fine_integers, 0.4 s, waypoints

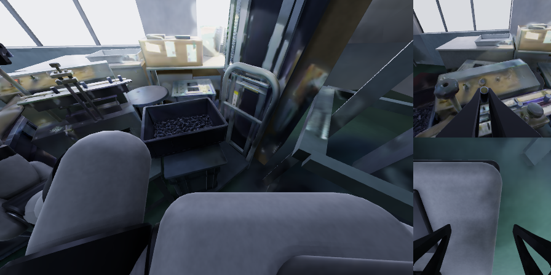R 153 -199 -261, 0 1 -100, 0 -100 -1, 89. L 450 616 449, 91 40 -12, 39 -92 -8, 11. Base. Camera 63 60 505, 70 -1 -72, 0 -100 1
15335,-19948,-26067,-31354,-34,-55,8889,44964,61551,44924,-21094,-3545,-18373,1133,0,0,0

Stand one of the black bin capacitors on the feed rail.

15324,-19924,-26059,-31352,-27,-58,8889,44211,63999,38619,-21381,-5739,-17238,0,0,0,11
